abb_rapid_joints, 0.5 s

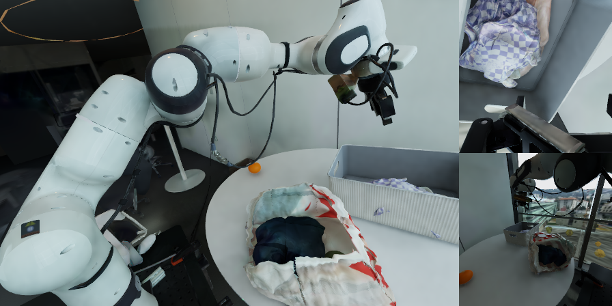R joints 11 47 -31 -56 27 123 29, 859 -92 341, 40 -4 -92, 66 70 26, 88. Camera 190 -397 564, 37 84 -39, 86 -47 -20
MoveAbsJ [10.7,47.5,-30.6,-56.2,26.6,122.9,29.0], vmax, fine, tool0;
g_MoveTo 87.6;

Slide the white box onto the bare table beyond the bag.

Stop;
